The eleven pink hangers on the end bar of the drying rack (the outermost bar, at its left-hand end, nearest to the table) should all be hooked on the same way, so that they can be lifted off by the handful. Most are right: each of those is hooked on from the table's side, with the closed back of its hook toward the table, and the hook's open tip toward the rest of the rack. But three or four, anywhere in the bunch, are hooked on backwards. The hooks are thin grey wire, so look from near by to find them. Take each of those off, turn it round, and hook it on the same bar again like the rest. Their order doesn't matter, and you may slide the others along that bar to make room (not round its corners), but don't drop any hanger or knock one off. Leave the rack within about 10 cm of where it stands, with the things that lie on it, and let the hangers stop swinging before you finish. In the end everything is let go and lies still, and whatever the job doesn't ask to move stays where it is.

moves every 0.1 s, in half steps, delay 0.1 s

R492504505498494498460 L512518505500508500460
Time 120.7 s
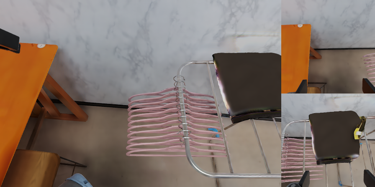C557 R606586320502588547600500494087 L425583336503586551600502491088

R485508511498488498460 L525536510502514498460
R467518522494476494460 L550572521502530498460
R454526533491468493490 L572604529504544496490
R433536547489454489460 L593636538504556494460
R418544558485442487465 L609658545506566494460
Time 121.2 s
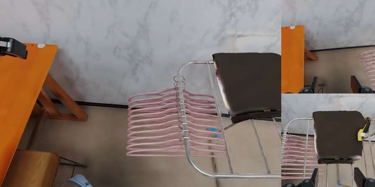C557 R602589322500590544600498505047 L432592339511586551598501478048

R399554571483428483478 L617672548505570492468
R385562580481418481479 L624680550505574492468
R376570587479410479485 L627684548505576492481
R370572591476406478500 L629686547505576492500
R368574591476404478500 L629686547505576492500
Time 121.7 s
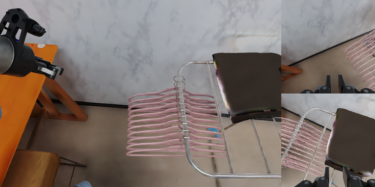C557 R586598334493594534589491544026 L449619346532583545582498443016

R366576593476404478500 L629686545506576494500
R366576593476404478500 L629686545506576494500
R366578593476402478500 L629686545506576494500
R366576591476404478500 L629688545505578492500
R368576591476404478500 L627688546505578492500
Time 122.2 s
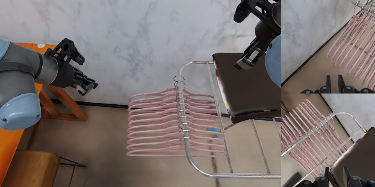C557 R566609348491598517555490583026 L468646354550581530554498416016

R377570584477412480500 L627688546505578492500
R387566578479418481500 L627688546505576492500
R404556567483430485500 L619676544505572492500
R420548556485440487500 L613666541505568492500
R439536542489456489500 L590634532504554494500
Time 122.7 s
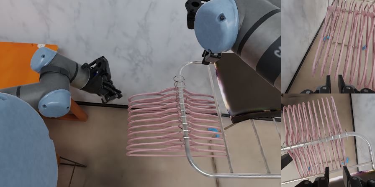C557 R549618360497600504515497599026 L487674361562578509517498401016

R454526531491466493500 L572606525504542496500
R471518520494480494500 L547570517502528498500
R483510511496488496500 L529542510502516498500
R490506507498494498500 L515522507502508498500
R496502504 L508510503
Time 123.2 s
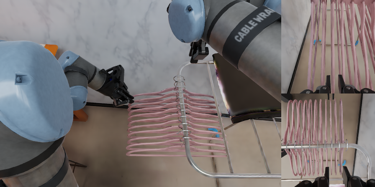C557 R544622363500600500501500600026 L495687364564577499500499400016

R498502502 L504504504
hold
hold
hold
hold
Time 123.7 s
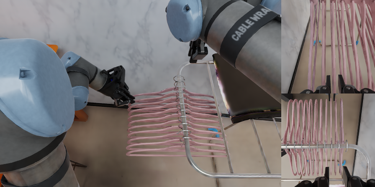C557 R543622364500600500500500600026 L496687364565576499499500400016

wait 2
L512510497
L524522496
L534534494
L540542493
L542546493
L542548495
L538544495
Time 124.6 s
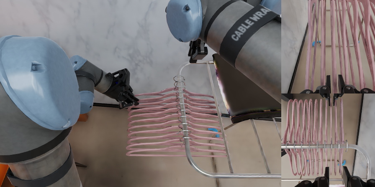C557 R543622364500600500500500600026 L501692364565576500499500400016

L534542496
L526530496
L516520497
L510512499500502500484
L504506500500502500484
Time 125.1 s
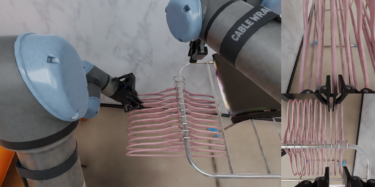C557 R543622364500600500501500600026 L505697364565576499499500400016

L502504500500502500484
hold
L500502498498500500493
L500500498498500500493
L500500500498500502493
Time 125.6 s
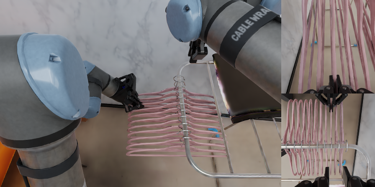C557 R543622364500600500501500600026 L505698364565576499498500400007

hold
hold
hold
hold
hold
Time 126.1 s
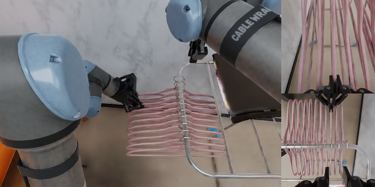C557 R543622364500600500501500600026 L505698363564577498498499400007

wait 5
L498488500500500502493
L494476498500500504493
L494462498501500508493
L494454498501500512493
L498448498501500514493
L502446500501500514493
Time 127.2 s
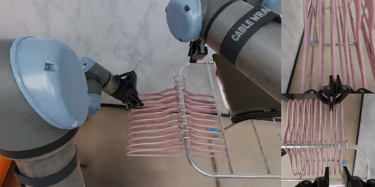C557 R543622364500600500501500600026 L505693364561579499498500400007

L512444499499500516493
L522444499499500516493
L538454499499500518493
L552462499499500520493
L548500499501500520493
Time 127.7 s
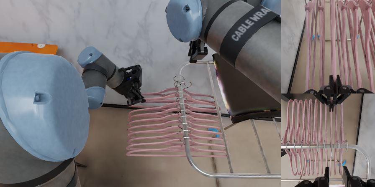C557 R543622364500600500501500600026 L508685364554584499498500400007

L538534499501500520493
L510560499501498514493
L484580499501498510493
L452578499
L430574499
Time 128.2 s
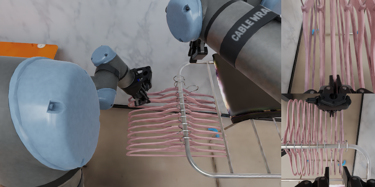C557 R543622364500600500501500600026 L511691364547588500498501400007

R482498499 L406552500
R464498500 L390534499
R426494501 L378506500
R392494501 L370482499
R356492500 L356456500498500496493
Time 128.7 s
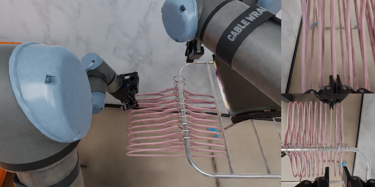C557 R538621364500600500501500600026 L495696364547588500499501400007

R332492499 L344440498497500492493
R313490499 L330424499499500486493
R304490499 L318414500499500482493
R299490497 L309408499499500480493
R297490498 L306402501501500480493
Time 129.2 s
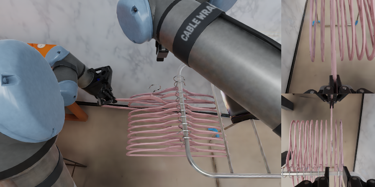C557 R512619364500600500501500600026 L470686364552586499498500400007

R295490498 L304400501501500478493
R295490498 L302400501501500478493
R311492499 L314404501501500480493
R327494498500502500500 L326410500499500480493
R364496497 L362428499499500484493
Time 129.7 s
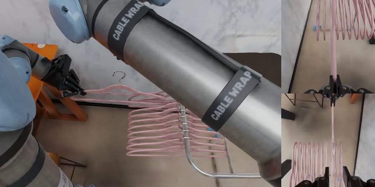C557 R482618364500600500501500600026 L441672365561579499498500400007

R396498499 L392444499499500488493
R432500499 L430464499499500492493
R460500499 L458480497
R478502499 L476490498
R488502501 L488498499
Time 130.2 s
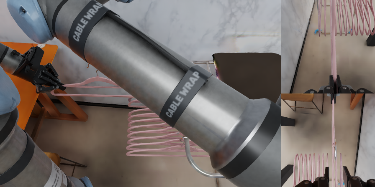C557 R470617363500600500501500600026 L429665365565576499498500400007

R494502500 L494500498
R496502500 L496502498
hold
hold
hold
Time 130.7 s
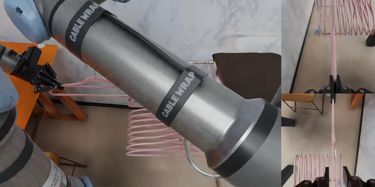C557 R469617363500600500501500600026 L428665365565576499498500400007

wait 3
R502516502
R504534504
R504554504
R506570506
R504574506
R504574504
R504564502
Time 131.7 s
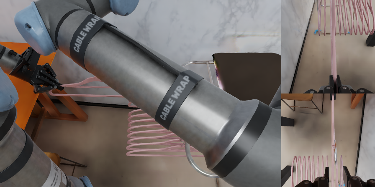C557 R469626364500600500501500600026 L428665365565576499498500400007

R502556502
R502540502
R502526502
R502516502500500500474
R502508500500500500474
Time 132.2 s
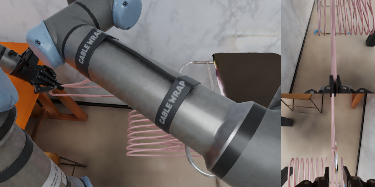C557 R469633364500600500501500600026 L428665365565576499498500400007

R500506500500500500474
R500502500
R500502500500500500485
R500500500500500500493
R500500500500500500493
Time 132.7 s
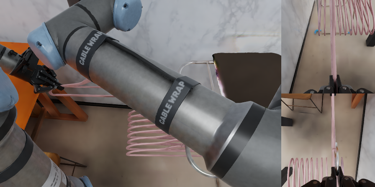C557 R469634364500600500501500600006 L428665365565576499498500400007

R500500500500500500493 L500500500500500500514
L500498500500500500509
L486484501500500500509
L474468500500500500509
L450442501
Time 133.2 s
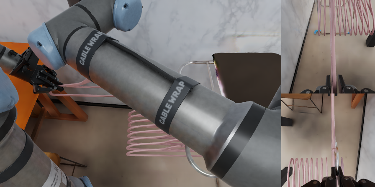C557 R470634364500600500501500600006 L428664365565576499498500400016

L430422503
R500500500500492500493 L430422501
R500500500500484500493 L438430500
R500500500500466500493 L456450501
R500500500500450500493 L472470500
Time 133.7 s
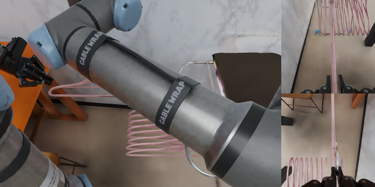C557 R470634364500600500497500600006 L419653365565576499498500400016

R500500500500428500493 L482484501
R500500500500410500493 L490492501
R500500500500386500493 L494496500
R500500498500368500493 L496498500
R500498498500352500493
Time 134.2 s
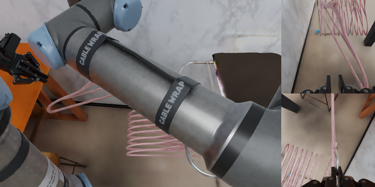C557 R470634364500600500454500589006 L417651365565576499498500400016

R500498498500340500493
R500498498500334500493
R500498498500330500493
R500498500500328500493
R500498500500326500493
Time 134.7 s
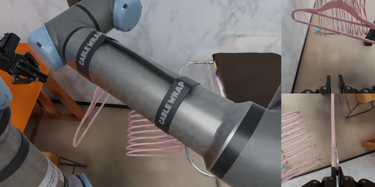C557 R469634364500600499403500524006 L417651365565576499498500400016

R500498500500326500493
R500500500500324500493
R500500498500324500493
R500500498500322500493
R500500498500330500493
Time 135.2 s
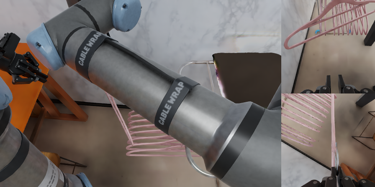C557 R469634364500600499415500447006 L417651365565576499498500400016

R500500498500336500493
R516504499500356502493
R532510500500374502493
R580528499500412502493
R624546500500444502493
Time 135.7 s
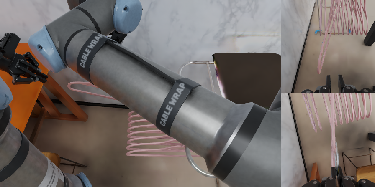C557 R472636363500600499485499401006 L417651365565576499498500400016

R662562497502470500493
R684572498502486500493
R696576497502494500493
R702578496
R692574495
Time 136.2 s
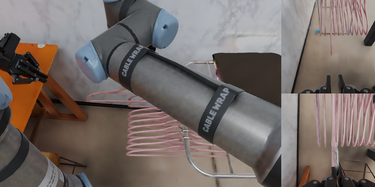C557 R497646363500600500498500400006 L417651365565576499498500400016

R680570496
R644556496
R612542496
R574526499
R544514499
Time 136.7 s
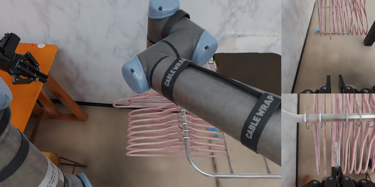C557 R518655363500600500498500400006 L417651365565576499498500400016

R524506500
R512500501
R506498502
R504498500
R502498500
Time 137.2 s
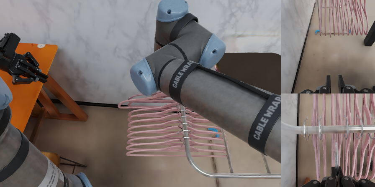C557 R523656363500600500498500400006 L417651365565576499498500400016

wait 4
R512504501 L516508495
R524508502 L531516488
R538512501 L567530477
R550516503 L598544467
R550524501 L631556455
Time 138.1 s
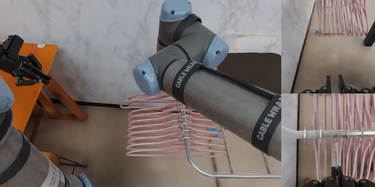C557 R526657363500600500498500400006 L422654363565576499498500400016

R546528501 L653568448
R540534501 L669574443
R534538500 L676578440
R526538500 L682578438
R520540499 L684580436
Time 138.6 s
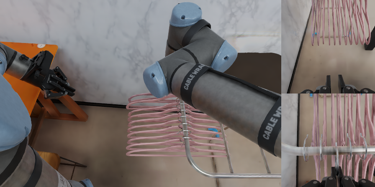C557 R532661363500600501498501400006 L446664356565576499498500400016

R514538499 L684580436
R510536499 L684580436
R506528500 L684580436
R504520500 L684580436
R502512500 L670574438
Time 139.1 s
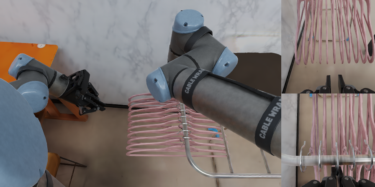C557 R534666363500600501498501400006 L473676347565576499498500400016

R502508500 L657568443
R502506500 L623554454
L596542463
L563528476
L537516485
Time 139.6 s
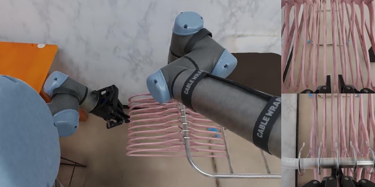C557 R534667363500600500498500400006 L493685340565576499498500400016

L519508491
L510504495
L506502498
L504502498
hold
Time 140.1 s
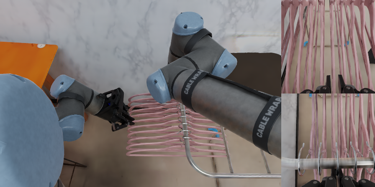C557 R534667363500600500498500400006 L496686339565576499498500400016

hold
hold
hold
hold
R498498500500500500514 L508512501
R498498500500500500506 L518526501
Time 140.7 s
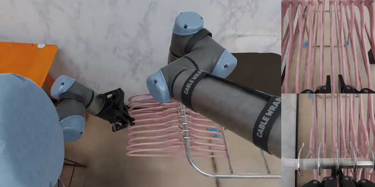C557 R534667363500600500498500400006 L496686338565576499498500400016

R494484500500500500506 L528538500
R488470499500500500506 L536546500
R488448499 L538548499
R488430499 L540548499
R494396494 L538544497
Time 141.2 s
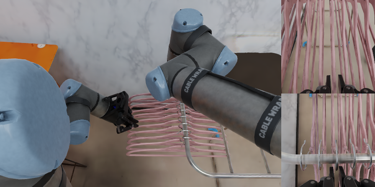C557 R533662363500600500498500400012 L500692338565576499498500400016

R499368488 L534540498
R515352459 L524530498
R527346430 L516520499
R541350401 L508510499500500502485
R548356381500498500500 L504506500500500502485
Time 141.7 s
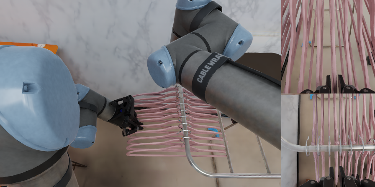C557 R534644359500600500498500400012 L504697338565576499498500400016

R550372378 L502502502500500502485
R548386383
R540412405 L500500502500500502493
R531434426 L500500502500500500493
R521458452 L500500500500500500493
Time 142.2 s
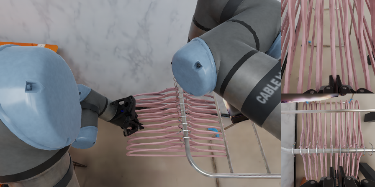C557 R541624341500600500499500400012 L505697338564577499498500400007

R514478471
R507490483
R503496492
R502500496
hold
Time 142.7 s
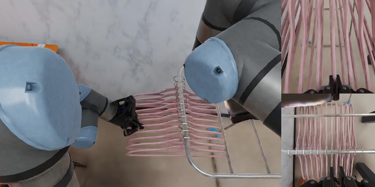C557 R543621338500600500499500400012 L505697338564577499498500400007

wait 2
R500502500498508500500 L496486500500500502493
R500502500500516500500 L492474501500500506493
R500502500500536500500 L492460501501500510493
R500500502500552500500 L492450503501500514493
R500500502500576500500 L500444502501500516493
R500500502500596500500 L504442502501500516493
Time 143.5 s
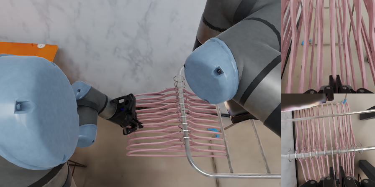C557 R543621337500600500483500401012 L504693338561579499498500400007

R500500502500620500500 L516440501501500516493
R500500502500640500500 L526442500501500516493
R500500502500656500500 L542454501501500520493
R500500502500668500500 L556468500501500522493
R500500502500674500500 L546506501501500520493
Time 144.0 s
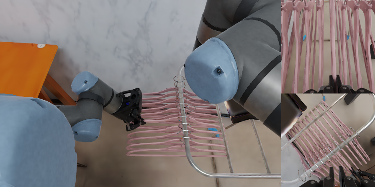C557 R543621337500600500430500428012 L507686338555584499498500400007

R500500502500678500500 L532540500501500518493
R500500504500680500500 L500566502501500514493
R500500504500682500500 L474580502501500508493
R500500504500684500514 L442574502
R498500502500688500514 L418564502
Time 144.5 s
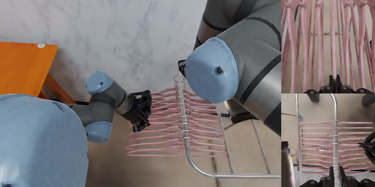C557 R543621337500600500402500518012 L509692338547588499498500400007

R498500502500686500514 L396538501
R498500502500686500514 L382514502
R474498508500674500505 L370486501
R451496511500662500500 L364464501500500498493
R399494523500636500500 L348440502500500494493
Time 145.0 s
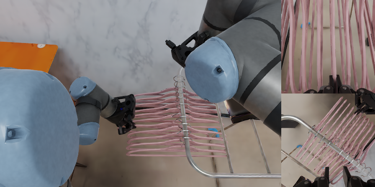C557 R542621337500600500452500588026 L492696339547588499498500400007

R354490532500612500500 L334420503499500488493
R318490538500578500500 L322404502499500482493
R294488542500552500500 L314394502501500480493
R282488543500530500500 L308386503501500478493
R276488543500516500500 L306384501500500476493
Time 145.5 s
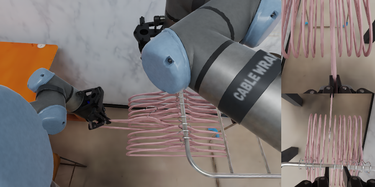C557 R518619343500600500498500600026 L466683339554584498498499400007

R274488543500508500500 L304386511500498476493
R274488543 L303388519501498478493
R286490542 L325410552501498482493
R300492539 L347432580501500488493
R338494531 L385458584501500492493
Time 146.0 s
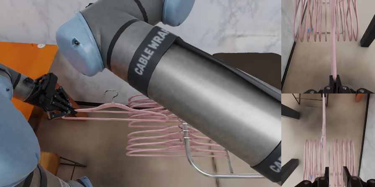C557 R485617349500600500501500600026 L438667343563578499499499400007

R373496525 L415476580
R417498516 L448488556
R451500509 L468492536
R472500506 L483496519
R486502503 L493498511
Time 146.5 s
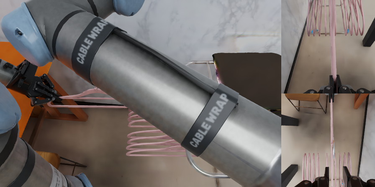C557 R470616352500600500501500600026 L428665353565576499499500400007

R492502503 L496498504
R496502502
hold
hold
hold
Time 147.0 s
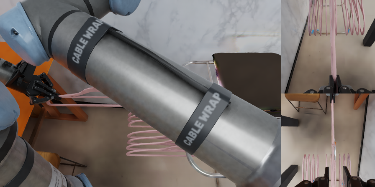C557 R469617352500600500501500600026 L428664353565576499499500400007

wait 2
R502516502
R504532502
R504556504
R506572504
R506576504
R504576502
R504568502
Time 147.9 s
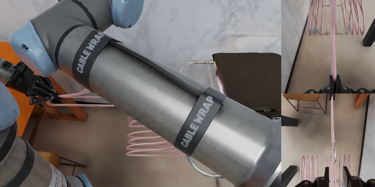C557 R469625353500600500501500600026 L428664353565576499499500400007

R502560500
R502544500
R502528500
R502516500500500500474
R502510500500500500474
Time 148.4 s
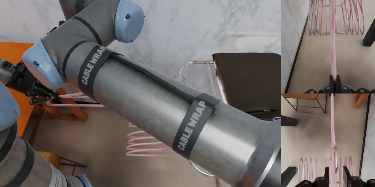C557 R470633353500600500501500600026 L428664353565576499499500400007

R500504500500500500474
hold
R500498500500500500484
R500498500500500500493
R500498500500500500493
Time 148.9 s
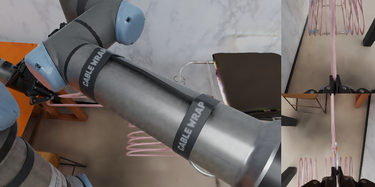C557 R470634353500600500501500600006 L428664353564576499499500400007

R500498500500500500493 L500500502500500500514
L500500502500500500509
L486484501500500500509
L472468502500500500509
L450442501
